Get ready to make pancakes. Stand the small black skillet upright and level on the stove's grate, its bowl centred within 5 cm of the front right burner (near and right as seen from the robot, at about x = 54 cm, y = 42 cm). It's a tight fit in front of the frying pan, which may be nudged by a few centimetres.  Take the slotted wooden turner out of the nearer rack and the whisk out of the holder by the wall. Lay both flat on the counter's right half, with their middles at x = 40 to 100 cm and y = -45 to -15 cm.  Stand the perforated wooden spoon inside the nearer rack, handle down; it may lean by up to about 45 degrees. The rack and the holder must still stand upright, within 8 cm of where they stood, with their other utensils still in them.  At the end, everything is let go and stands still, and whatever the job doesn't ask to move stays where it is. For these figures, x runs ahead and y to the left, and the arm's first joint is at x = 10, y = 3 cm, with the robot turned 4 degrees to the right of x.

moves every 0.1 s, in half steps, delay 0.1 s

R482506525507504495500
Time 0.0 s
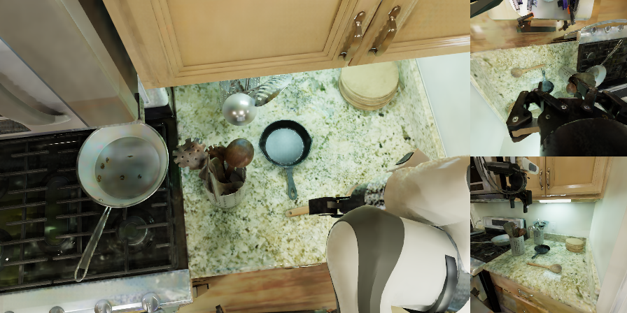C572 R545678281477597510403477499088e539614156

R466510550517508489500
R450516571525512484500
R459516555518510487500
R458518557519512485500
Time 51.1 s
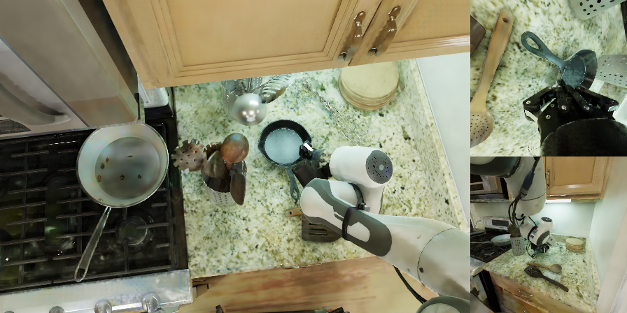C572 R547767335469589533444455569006e583639226

R503462504505500496495
R504472500
R507484499e479478498
R504494500e486488501
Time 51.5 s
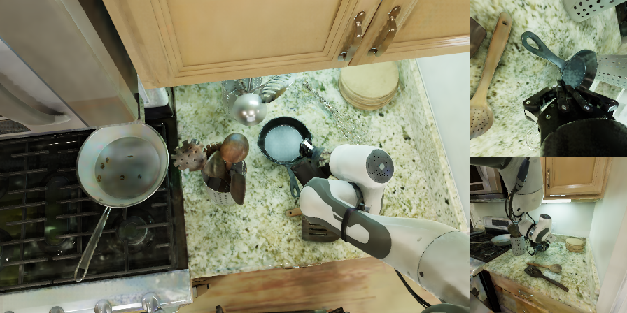C572 R547762336470589534443455568006e581636224

hold
R499502506
R498504508
R498504508
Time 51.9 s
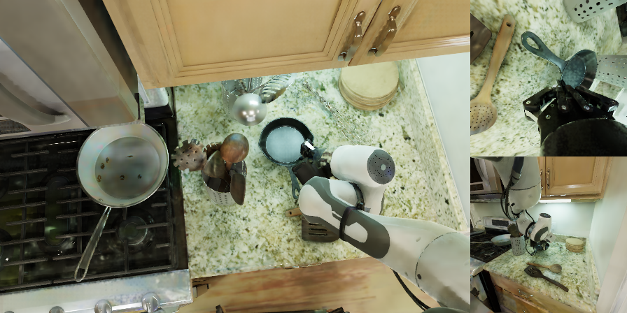C572 R548761335471590534442456569006e579634223

R498504508
R500504509
R500504509
R501502507
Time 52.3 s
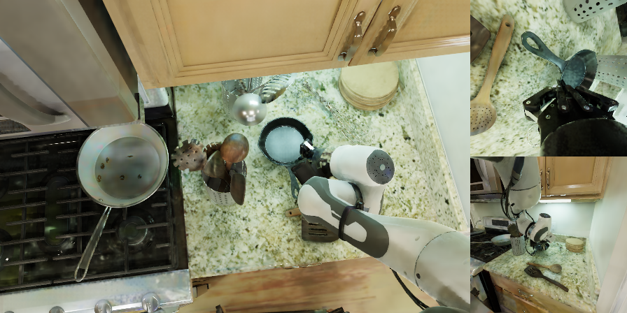C572 R547761335471589534442455568006e579634224

R501502507
R502502505
R500502504
R500500504
R500500504
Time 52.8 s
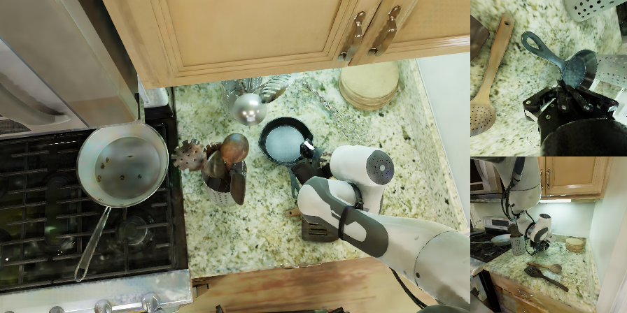C572 R548762335471589535443455568006e579635224

hold
hold
hold
hold
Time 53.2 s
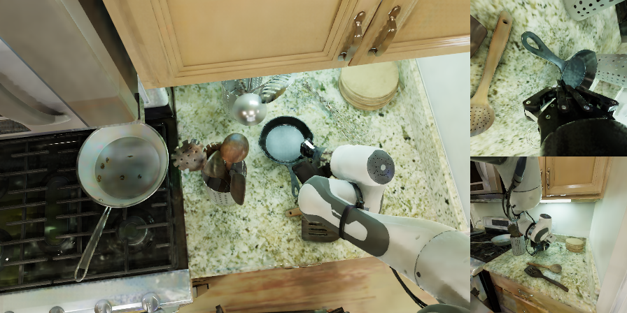C572 R548762336471589535443454568006e580635224

hold
R501456478500504500495
R504410459
R507372436499508497495
R513354409496510495495
R510360392491510491495
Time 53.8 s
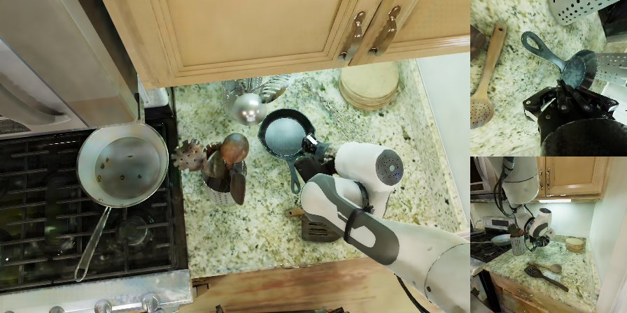C572 R547748336468586539447449568006e579631216

R502376387490510490495
R500426407488508489495
R485430419489510492495e432450402
R470416429490514497495e448468399
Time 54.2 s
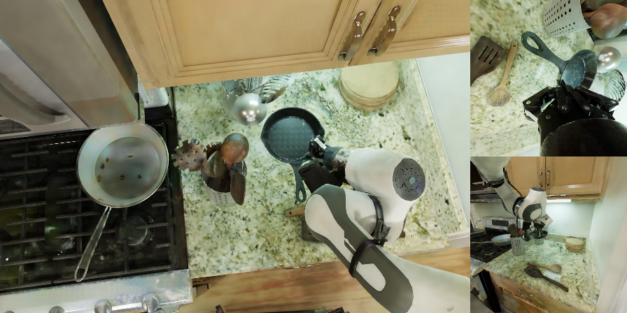C572 R547727325472587540447451569006e572619195

R451390435494514499495
R442374439496514500495
R433368439498512504495
R428366436500510504495
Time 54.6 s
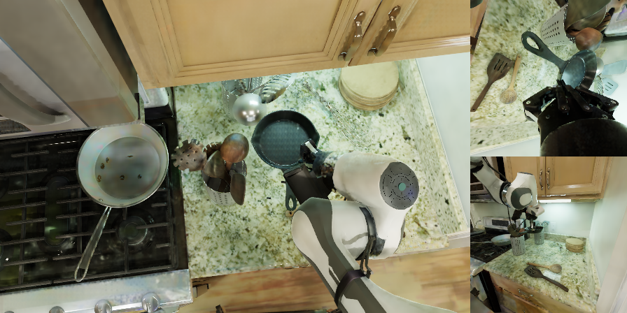C572 R538713317476589538449455573006e564615182

R429386437501506503495
R432406441503502504495
R436426445501500503495
R457450457
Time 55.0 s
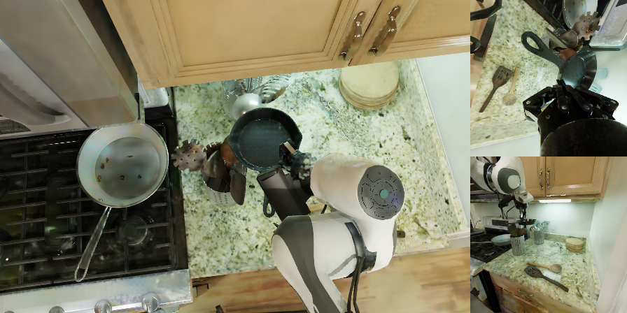C572 R524698311475589538450454574006e564616172

R455464462500498500495
R447472464503496499495
R433474464503492499495
R445476468e527516487
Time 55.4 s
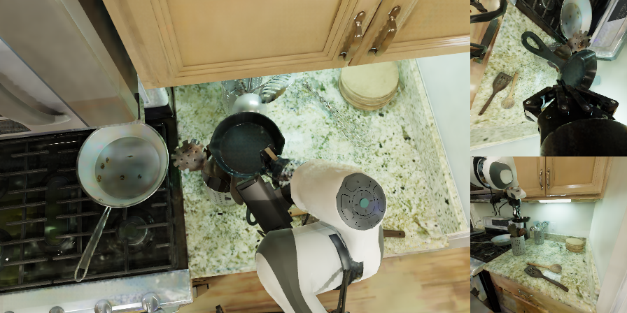C572 R515694306474589537447454571006e564617169

R437480469501492503495e532516495
R436484468501490503495
R426488465501486503495
R443488471502490501495
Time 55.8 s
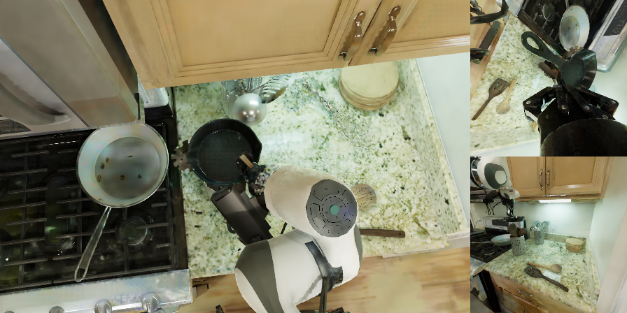C572 R503694303471589535442454568006e566617170

R440494468502488501495
R439500465502486501495e532514508
R431506460504482502495e533514515
R445502468503486504495
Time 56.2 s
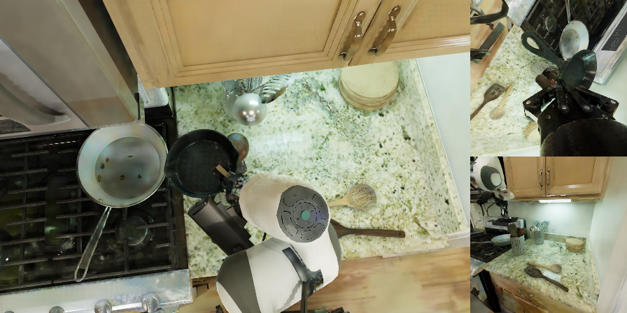C572 R492695298469590532436455562006e567617173

R448510465504484505495
R453518465504480505495
R449526459506476506495
R461520467506480506495
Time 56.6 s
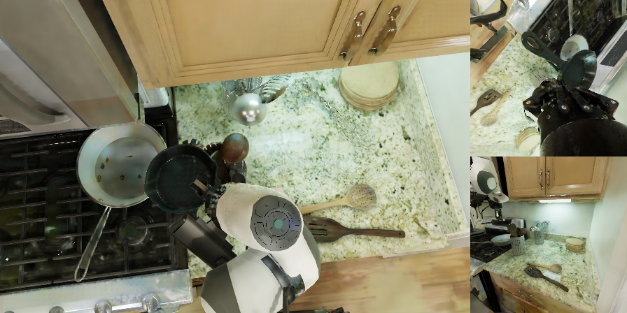C572 R482700291466590528429456555006e568617176

R463530467506478506495
R464538465506474506495
R462548461506470506495
R470538468504476505495
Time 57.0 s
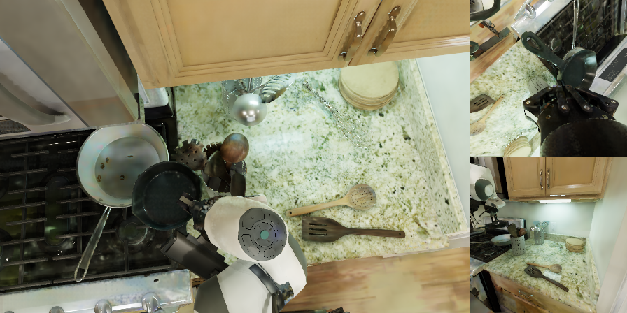C572 R475707285462590523423456546006e570618180

R470546470504474505495
R473552474504472505495
R470562470504470505495
R477550476504476505495
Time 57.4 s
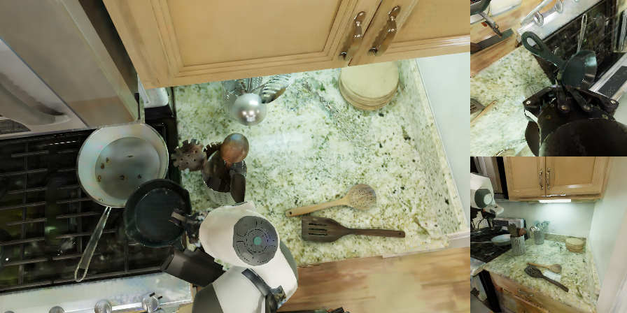C572 R470716279459589518417455534006e570618185

R474554477504476505495e507506554
R473560479504474505495e503506563
R469568477504470505495
R475556480503474504495
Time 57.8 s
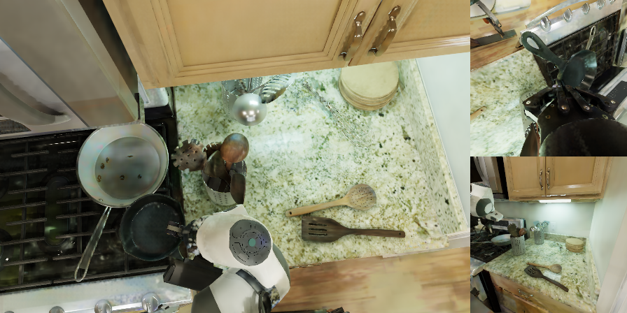C572 R466726275456589512414455523006e569617193

R471560482504474502495
R466564486504472505495
R462572486504470505495
R469558490503478504495
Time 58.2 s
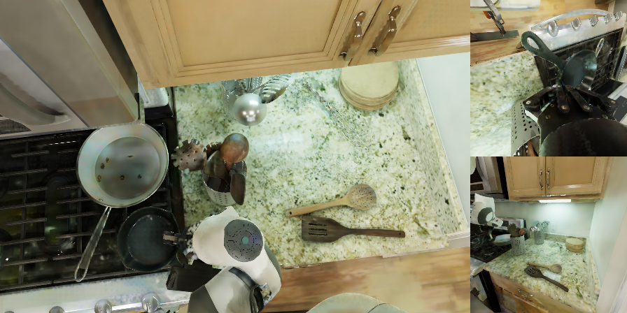C572 R462736271455589506412454510006e565618204

R463558501501480503495
R457558513501480503495
R456554519501482503495
R449556527501484503495
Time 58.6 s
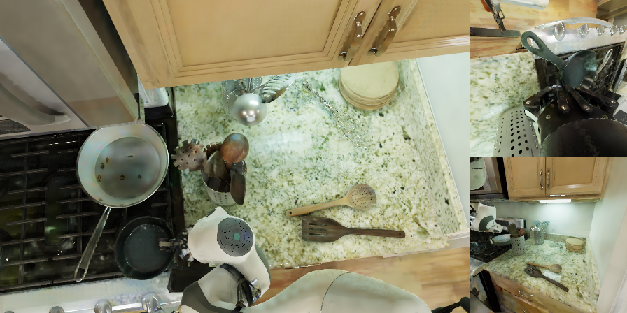C572 R457747270454589501411454499006e559619216

R443560533501484503495
R448554533501488503495
R446548532501490503495
R448538529500494504495
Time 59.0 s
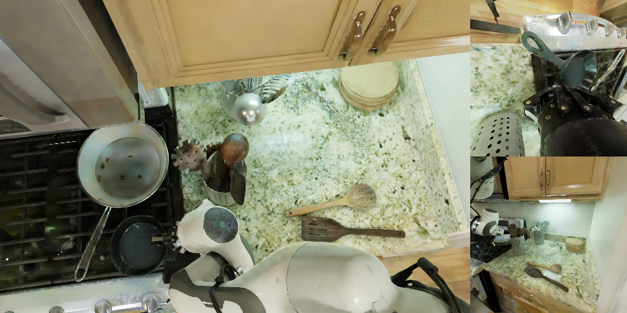C572 R451756274454589499411454492006e550622229

R453532524498496504495
R463524519
R467518514
R471514512
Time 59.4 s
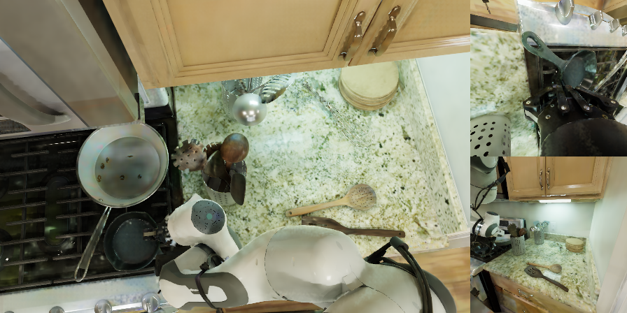C572 R445760277454589498412454490006e544626236

R474514511
R476512507
R479510505
R483512502
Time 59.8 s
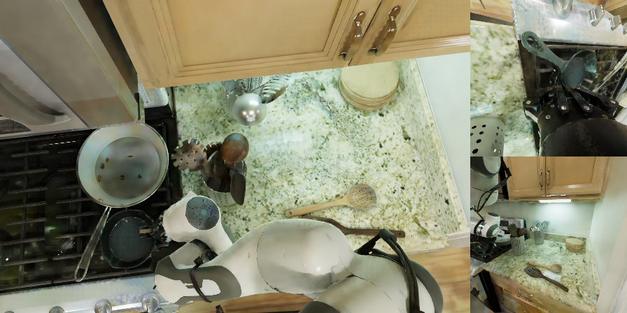C572 R442762279454589497412454489006e541628239

R487516502
R489518503
R490514501
R493508501
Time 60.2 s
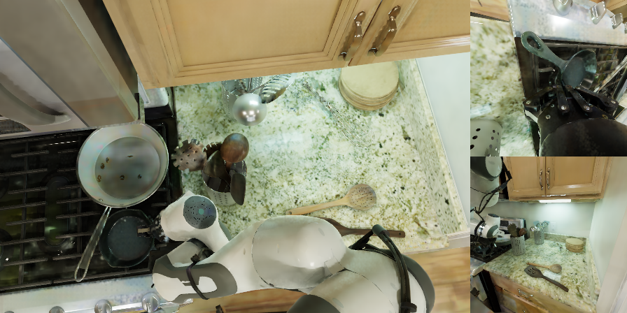C572 R440763280454589497412454489006e540629240

R495506497
R497506496
R499506497
R499506497
R499504497
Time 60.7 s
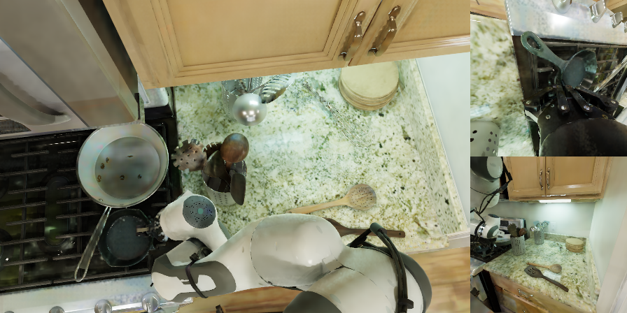C572 R439764280453588497412453489006e539629241

R500504496
R502504496
R502504496
R502502496
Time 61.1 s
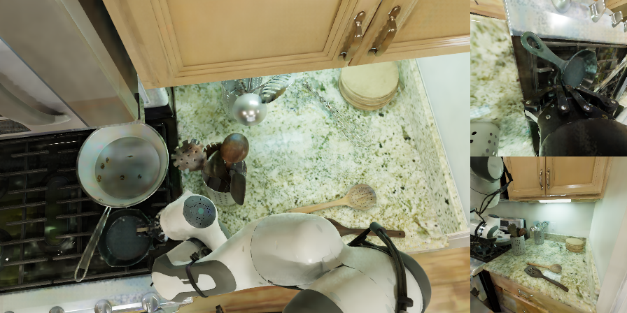C572 R439764280453588497412453490006e539630242

R502502496
R502502496
R502502496
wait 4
R502502496500498500517
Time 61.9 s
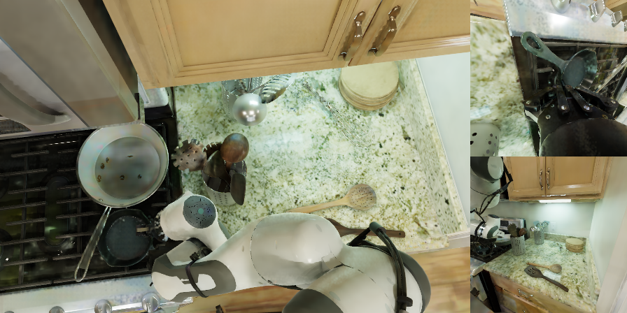C572 R439764280453588497412453491006e539630242

R502502496500498500517
R502502496500498500515
R503502499500498500505
R504502500
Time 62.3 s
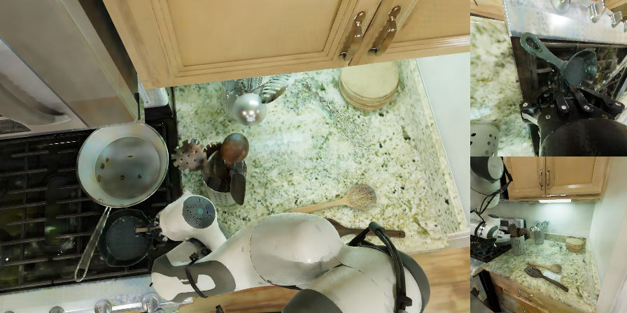C572 R439764279453588497412453490022e539630242

R504502500
R504502500
R504502500
R504502500
R504502500
R504500500
R515474501500500500505
R525448500500500500505
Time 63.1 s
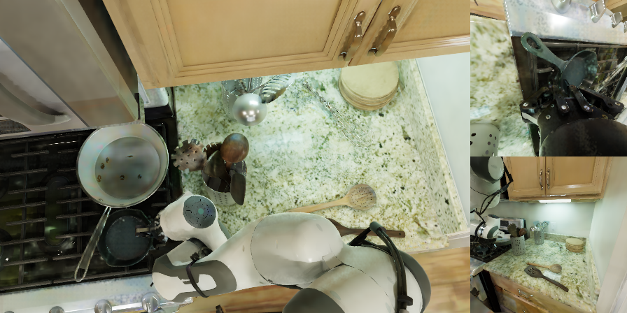C572 R439764280453588497413453490022e541630241

R545438479496506503507
R567442461494514506500
R561466458495512502500
R569494448491518504500
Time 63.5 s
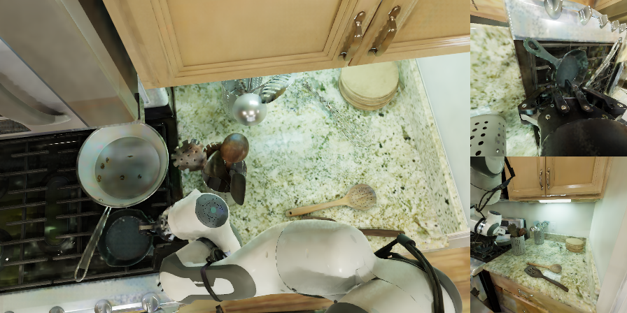C572 R444755279448586498415448494030e550628237

R571512445487522507500
R571516445485528510500
R577518455484530512500
R581516468482530513500
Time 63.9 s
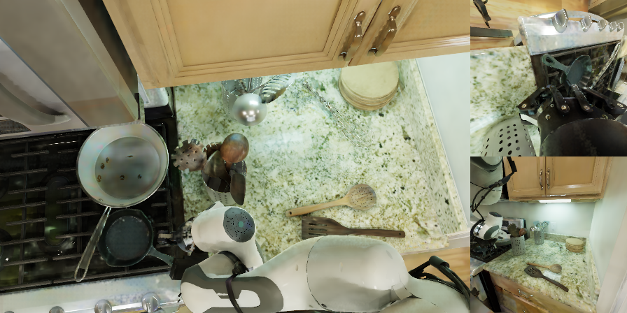C572 R455757273446584499416446504030e560627231

R584516479482530513500
R559508487484522512500
R559508496485520510500
R564510503485518508500
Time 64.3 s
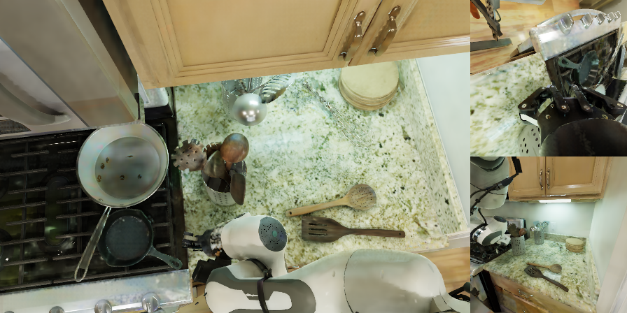C572 R468760271442582500420443520030e571630226

R579516506481518506500
R564516503483514502500
R566514508481514501500
R569512515479514500500
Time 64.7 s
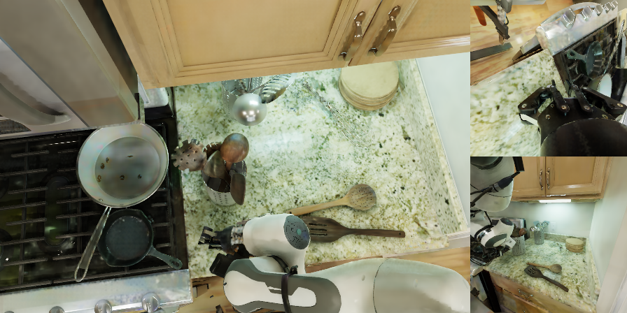C572 R479761273440580500424444532030e579632221

R581514523479516498500
R566510522480514498500
R565508526479516498507
R569508528477516497507
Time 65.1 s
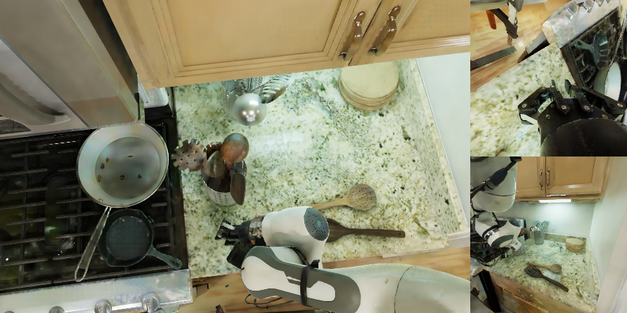C572 R490763276441581498426447541031e583633215

R577506535475518496505
R564504530480516496500
R566502529479518493500e481482492
R572502527477520492500e475476496
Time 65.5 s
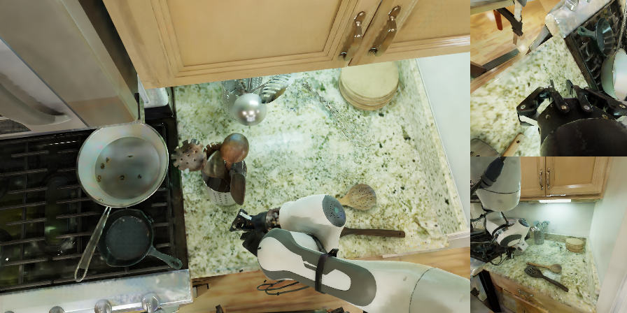C572 R500764281442582496429452551037e585633213

R584500529473520490500
R571500525478516490500
R575496525478518490507
R577494526478520490507
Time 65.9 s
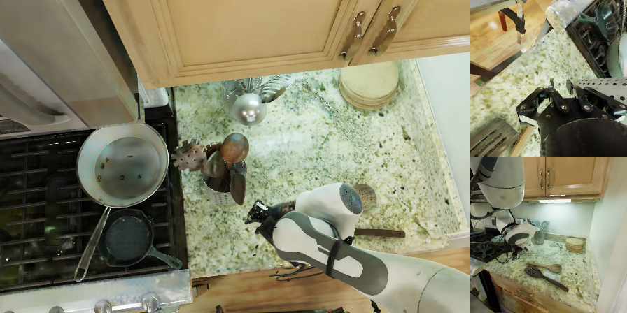C572 R511765286444582494432458560038e584632212

R587494529476522489505
R570494522480518491500
R572492523480518491500
R574490524479520493500
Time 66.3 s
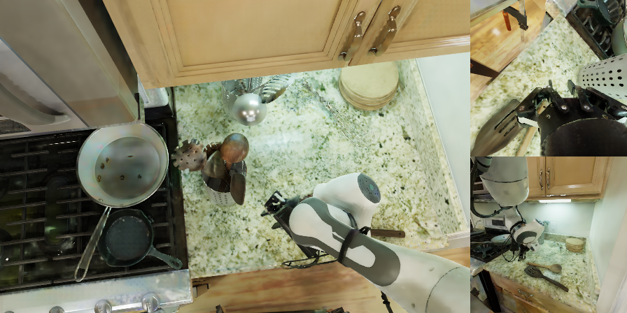C572 R523765290446584493437465569044e583631211

R583488527477522492500
R565488523481518492500e465480518
R565488523481518492500e464480519
R566488524479520493500
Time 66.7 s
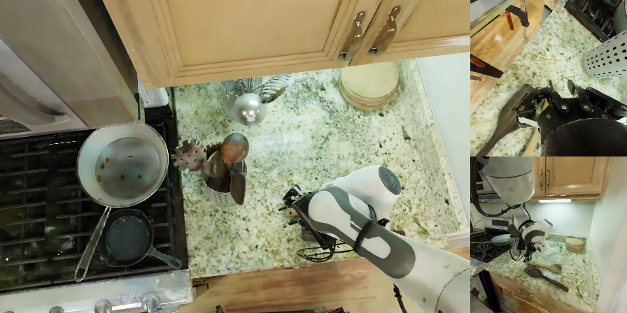C572 R535765293447585492443472577044e583631211

R576486527477522492500
R559484525483518493500
R561482526482518495500
R565482526482520495500
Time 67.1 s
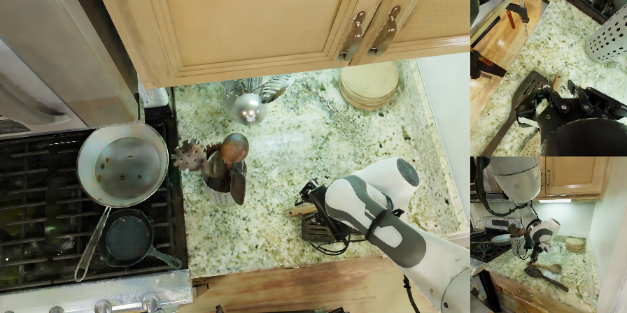C572 R546765297449586491449479584044e582631212

R576482527480524494500
R559482525484520496500e480494524
R560480523483520498500e483496523
R562478524483520498500
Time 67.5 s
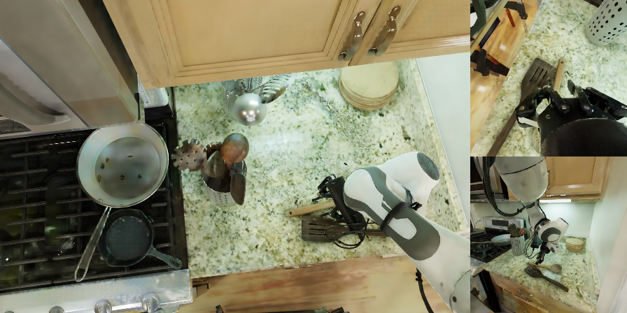C572 R559765299451587490457486589044e583632214

R567476527483522498500
R554476527487520500500
R545476526488518501500
R534478525487516502500
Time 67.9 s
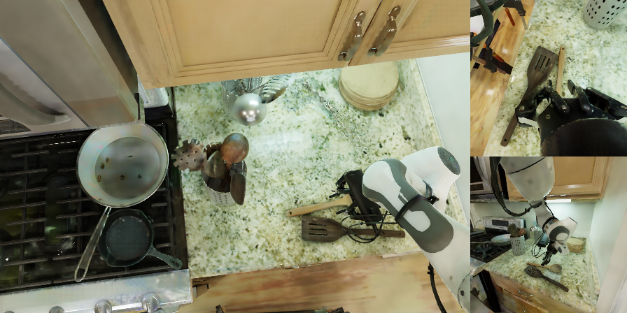C572 R571764301453587490466492594044e583633215

R526480523489516503500
R522482523491514504500
R514484521492512502500
R507486520492510502500e491504520
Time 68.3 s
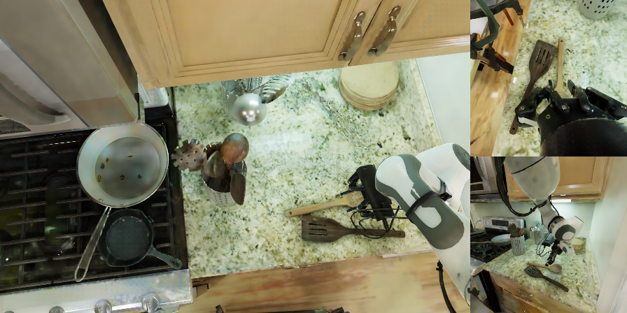C572 R578763302453588490472496596044e584634216

R503486520494508503500
R501484519494508503500
R501482519493508505500
R501482519493508505500
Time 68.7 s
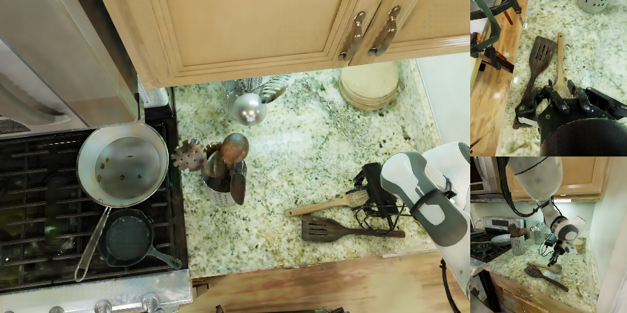C572 R581764303454588489474498597044e584634217

R497482519494508506500
R491484518497506505500
R484484517497504505500
R481484515497504505500
